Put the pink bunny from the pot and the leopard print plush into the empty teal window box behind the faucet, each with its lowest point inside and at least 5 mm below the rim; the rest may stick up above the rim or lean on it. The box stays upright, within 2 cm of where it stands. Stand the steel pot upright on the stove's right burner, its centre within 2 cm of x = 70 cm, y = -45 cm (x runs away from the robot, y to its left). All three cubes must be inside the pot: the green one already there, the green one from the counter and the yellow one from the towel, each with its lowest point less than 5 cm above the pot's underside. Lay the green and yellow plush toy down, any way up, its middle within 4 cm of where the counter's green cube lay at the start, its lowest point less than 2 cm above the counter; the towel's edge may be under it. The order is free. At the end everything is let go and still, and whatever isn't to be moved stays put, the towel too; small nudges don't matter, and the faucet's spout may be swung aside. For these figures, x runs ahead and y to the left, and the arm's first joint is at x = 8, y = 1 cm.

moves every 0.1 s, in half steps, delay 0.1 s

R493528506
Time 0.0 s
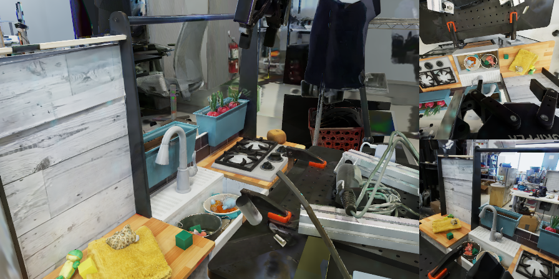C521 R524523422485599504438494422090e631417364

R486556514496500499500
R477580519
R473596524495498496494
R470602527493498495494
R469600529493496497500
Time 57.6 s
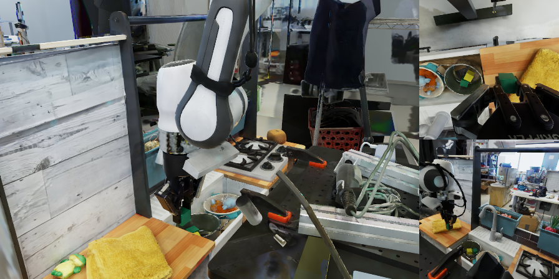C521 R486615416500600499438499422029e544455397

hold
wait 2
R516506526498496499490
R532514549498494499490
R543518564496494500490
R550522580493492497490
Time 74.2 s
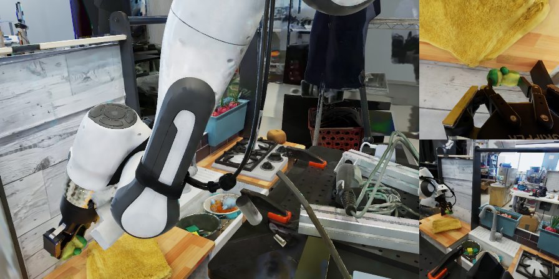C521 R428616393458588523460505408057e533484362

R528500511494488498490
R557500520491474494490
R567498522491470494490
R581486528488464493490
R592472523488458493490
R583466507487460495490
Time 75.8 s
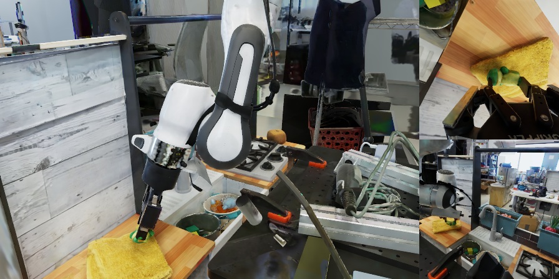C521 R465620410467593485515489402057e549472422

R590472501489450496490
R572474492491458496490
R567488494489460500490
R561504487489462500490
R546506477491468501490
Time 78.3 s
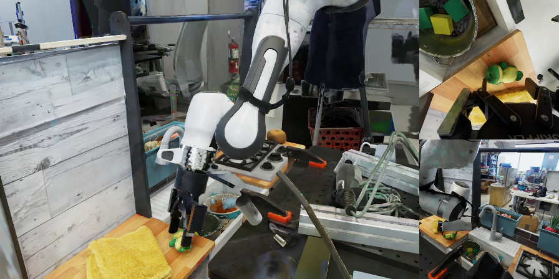C521 R483630413479592468545480413075e566483443

R506496502
R507494505
R505494504
R506494502
R504494501
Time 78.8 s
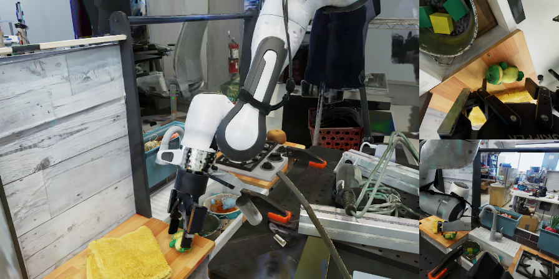C521 R483630413479592469546481413075e566483443

R504494500
R505496498
R503496497
R503498497
hold
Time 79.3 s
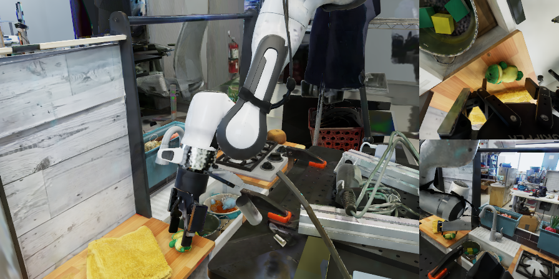C521 R484629413479593469546481413075e566482443

hold
hold
hold
hold
R499464502
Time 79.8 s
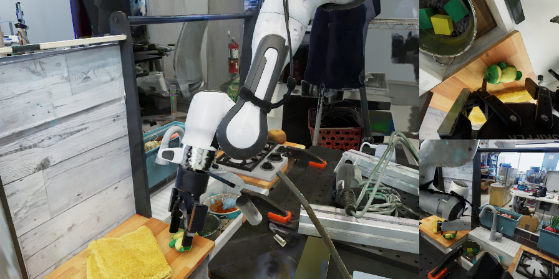C521 R484629413479593469545481413075e566481443

R499428502
R517428528498502493484
R536438551500504485484
R542462551500502485487
R547490555498502482479
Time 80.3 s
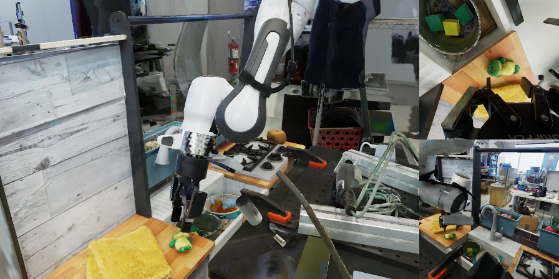C521 R485621418482594471543481412060e569474443

R549514551498502482481
R544526552497502481485
R529524541498500488495
R520524542497498490482
R516524536497498490481
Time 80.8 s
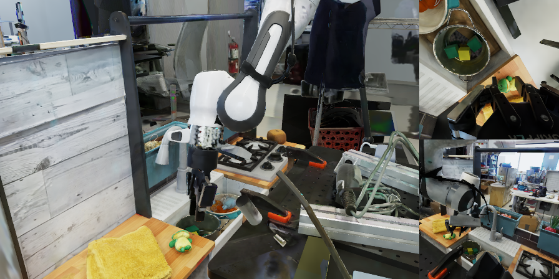C521 R494622427491596472537478410039e573471444

R514526536497498492485
R511526532497496492495
R507526526498496495500
R503524520495496496500
R502524516494496498500
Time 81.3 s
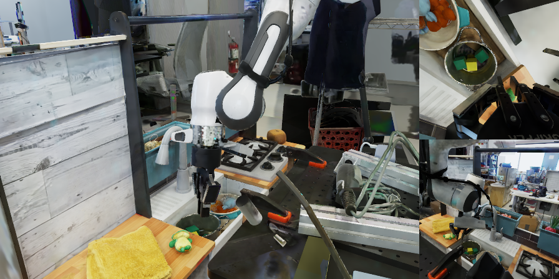C521 R498624434496596474534477409022e573472445

R501526513494496498500
R501526513494496498500
R501526513494494498500
R496524509494494498500
R493520506496494500500
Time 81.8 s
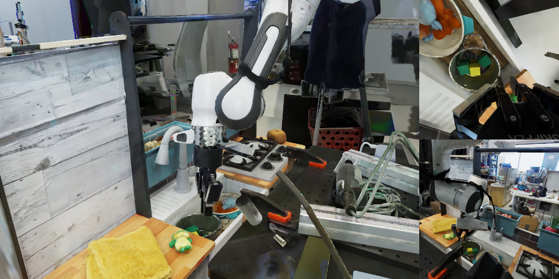C521 R500626436498597474532476408022e573472445

R491520501495494502500
R492518499495494502500
R492518499495494502500
R492518499495494502500
R494516500496496500500
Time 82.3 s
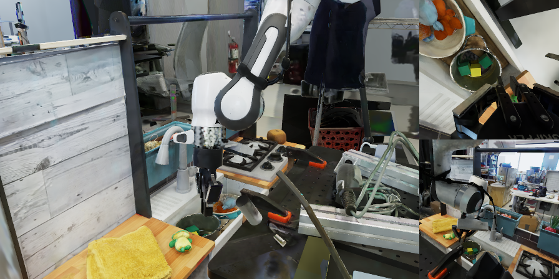C521 R500626437498597474533476409022e573473445

R494512500
R494506500
R494500498
R496496499
R497494497
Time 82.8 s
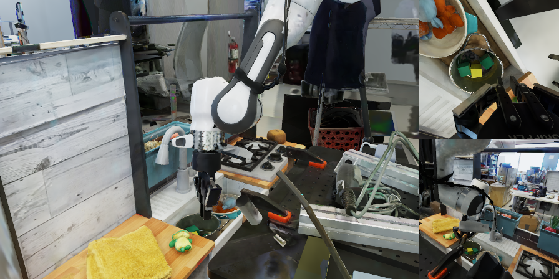C521 R500629437499596472534474410022e573476446

R501494498
R503496499
R504496500
R504496500
R504496501
R504496500
R504496500
R503496499
R503496499
R503496499
R502514494
R502532490
R501548486
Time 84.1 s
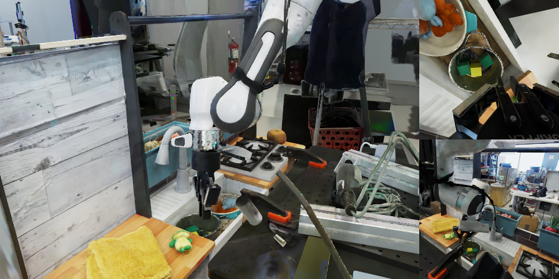C521 R499629437499596472534474410022e573476446

R498564482
R493574484
R487578490
R481576495
R482570497505500504500
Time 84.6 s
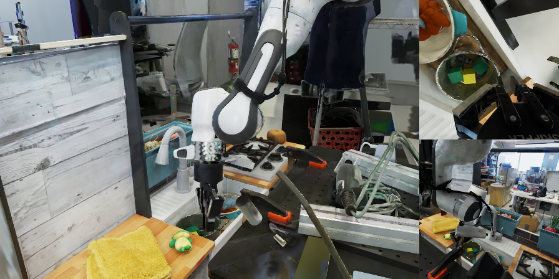C521 R501636432500595470534471410022e571481446

R482560502505500504500
R483550504505500504500
R486544508506500502478
R488544504506500502478
R490542505506498502481
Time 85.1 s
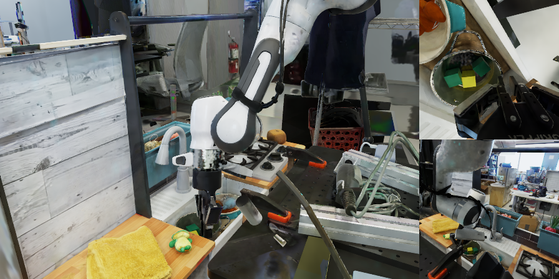C521 R500639432500595470534472410014e570485446

R491540501506498502491
R492538499
R492536499
R494536500
R495536502
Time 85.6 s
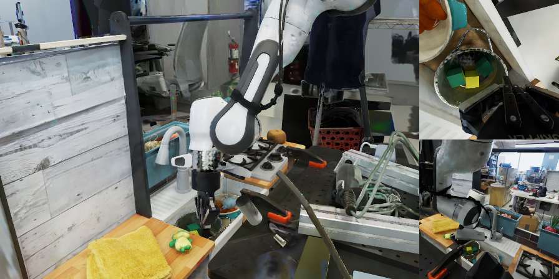C521 R499640432500595470534472410000e569485445

R497536503
R497536503
R497536503
R499526502
R500516500
R503494499
R505474498
R510444495
R515416495
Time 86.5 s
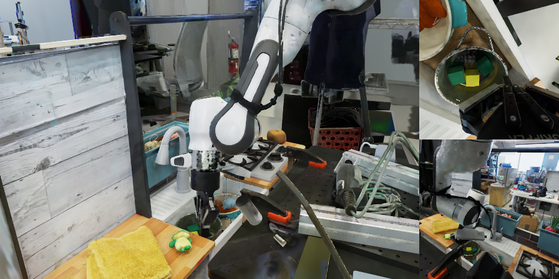C521 R499639432499596471535473410000e569484445

R517384496
R518360498
R523348501
R532344500
R533384498
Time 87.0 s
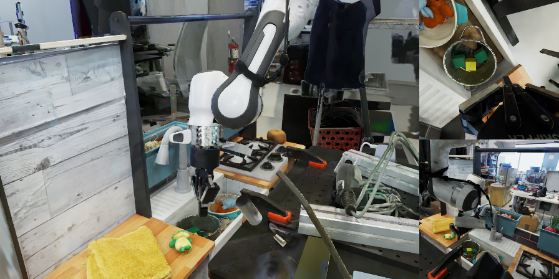C521 R498621432497596472536474410000e573470444

R532426495
R528464494
R521484491
R511492494
R504494500
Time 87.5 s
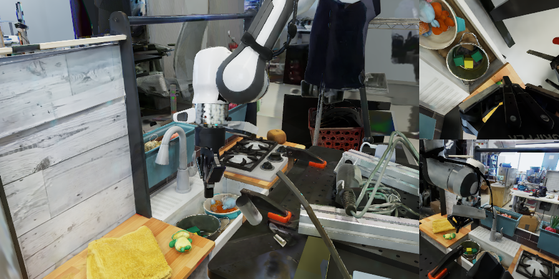C521 R502610431499596472535474410000e578459442

R499494504
R496496505
R497496503
hold
hold
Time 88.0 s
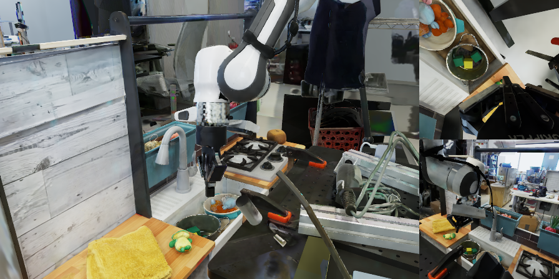C521 R502609432499596472535474410000e579459442

hold
hold
hold
R494530509499502502514
R490560515500502504511
R489574517500502506508
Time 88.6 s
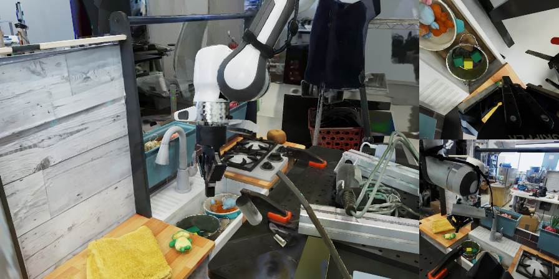C521 R503610432499596472534474410007e578459442

R479598520501502509510
R473614519502502512511
R471606519504498512508
R472602511505496510500
R473596504503494508500
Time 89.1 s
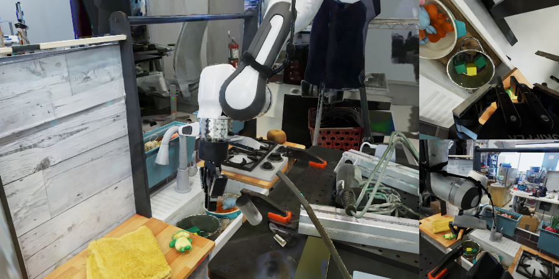C521 R502622434496596471530474408022e576468445

R475594499504492506500
R475590497506492507500
R479576498506492507500
R483570500506492507500
R484564502507494505500
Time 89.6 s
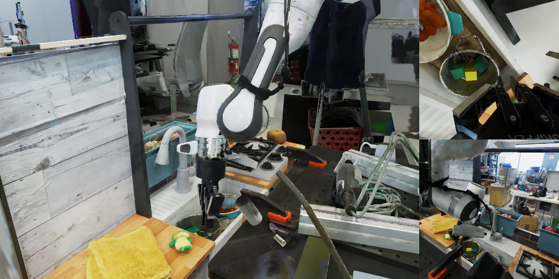C521 R501632432495595470531473409022e571477445

R485556505507494505500
R488554504507494505500
R488550504505494504500
R488550502505494504500
R488550504505494504500
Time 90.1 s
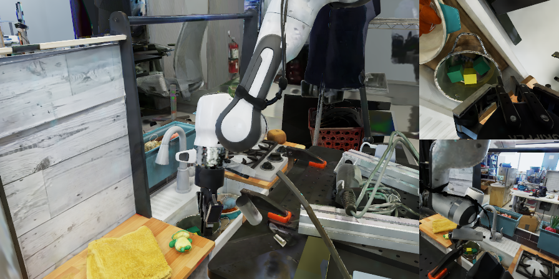C521 R500637431495595471531473409022e569482445

R490550503507494505500
R490550503507494505500
R490548503507494505500
R490542503507494505500
R491536505505494504500
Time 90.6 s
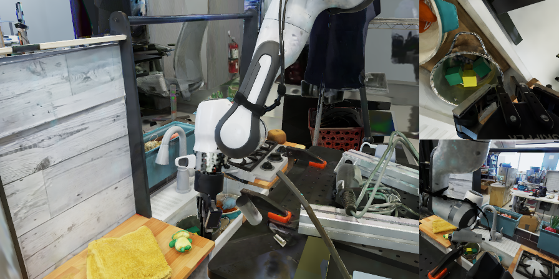C521 R500641430495595471531474409022e568484445

R491532505505494504500
R493530506505494504500
R494530504505494504500
R494528504505494504500
R495520502503496503500
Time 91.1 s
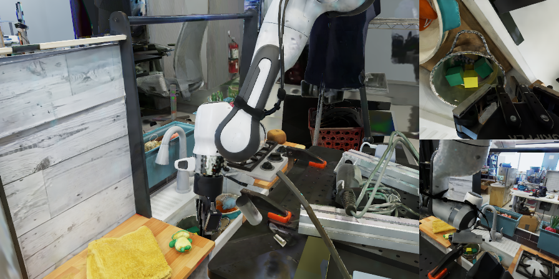C521 R499643431494596472532475409022e567486445

R495512502
R497502503
R499496504
R501494503
R502494501
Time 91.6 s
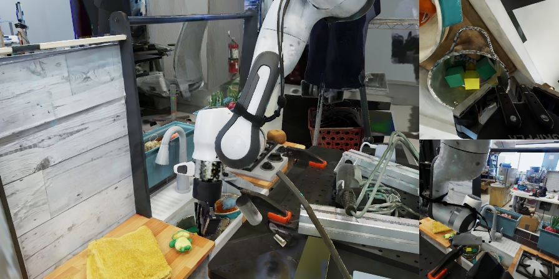C521 R498646431494596473533476409022e566489444

R504496500
R504496500
R504496500
R504496500
R504496500
R504496500
R503494499500500500478
R503494499500500500478
R503494499500500500481
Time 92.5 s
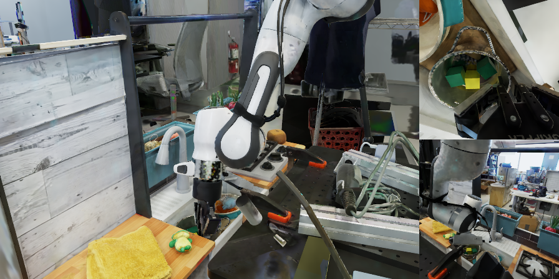C521 R498646431494596473534477409014e566489444

R503496497500500500490
R502498494498500499491
R502502494498500499491
R502502494
R502502494
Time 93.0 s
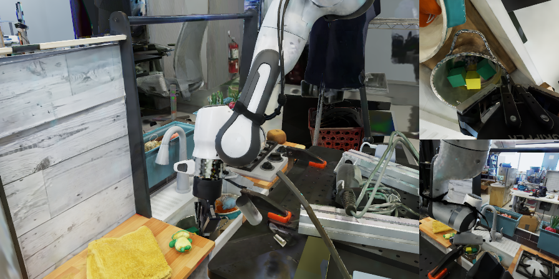C521 R498645431494596473534477409008e566488444

R502502494
R502502494
R502494494
R504484495
R504466495
R506446496
R505426498
R506410496
R507380498
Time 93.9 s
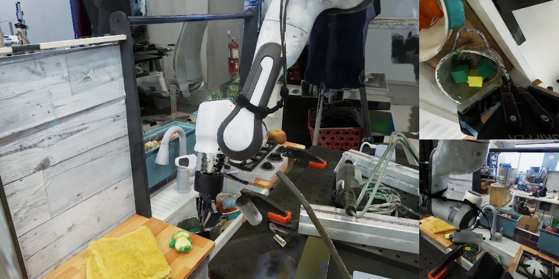C521 R499640431493596473534477409006e568483445

R511356504
R513336505
R514322503
R516364502
R520412504
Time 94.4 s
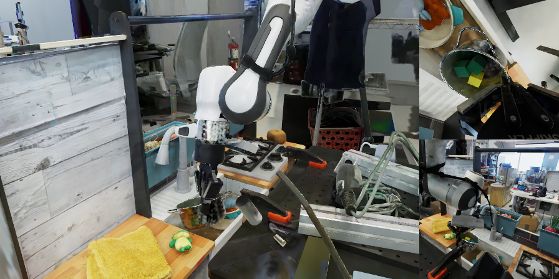C521 R499618431492596472534476409006e575467444

R516456504
R507480503
R500488504
R494488509
R494488510
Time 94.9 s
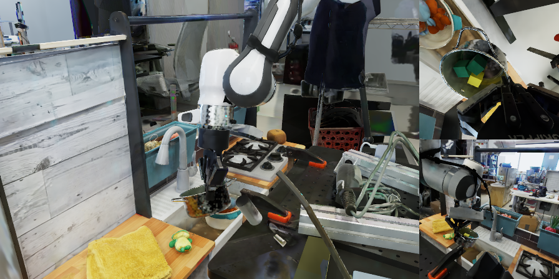C521 R502611430494596472534476409006e578459442

R494488509
R495490507
R496494505
hold
hold
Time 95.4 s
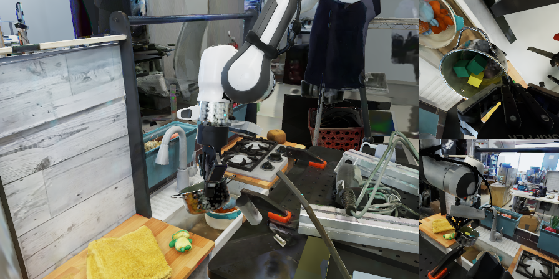C521 R501609431494596473534476409006e579458441

R498504499
R498504499
R498504499
R498504499
R498504499
R498504499
R498504499
R498504499
R511498526505500504494
R527492551507498509494
R541486576512496513494
R538486567513498511494
R546480568515496512494
R549476567516494513494
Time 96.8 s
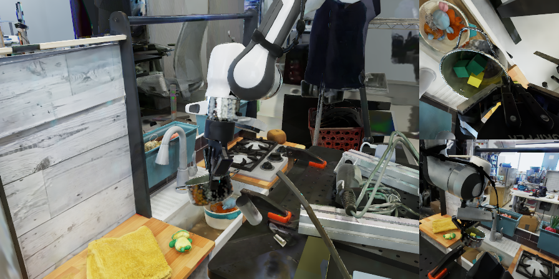C521 R505608441490596475535480409006e584457443

R551472572518494514494
R545474554515494510494
R546474557515494510494
R547474561517494511494
R551474572518494514494
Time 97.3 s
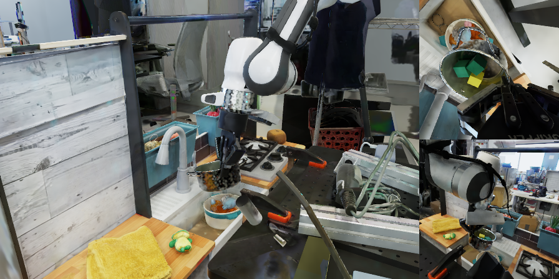C521 R512606453484597481538488408006e591455444

R543478555515494510494
R544480558515494512494
R544480563515494512494
R545478571516494513494
R537480553513496510494
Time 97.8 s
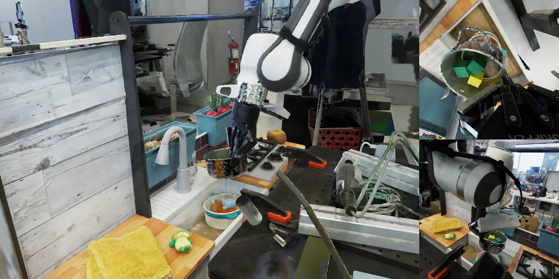C521 R519604466479597488541497409006e598453445

R535482559512494509494
R533482563510494508494
R532480577510494508494
R523484561506494507494
R524490563504494506494
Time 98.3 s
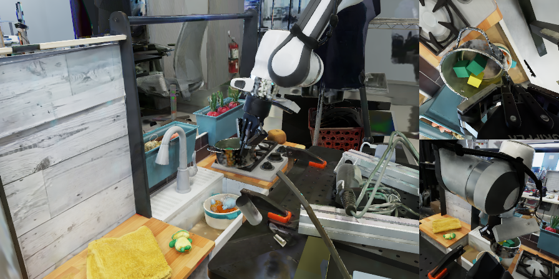C521 R527602479475597492542504409006e606453447

R523496567504494506494
R523500578503494508494
R514504562502496507494
R516504564502496507494
R516506569502496507494
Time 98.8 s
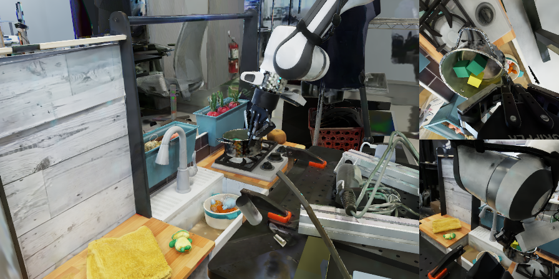C521 R534600492474596494545507411006e614456448

R520504581503496508494
R512504563502496507494
R515504566502496507494
R515504570502496507494
R519504583502496507494
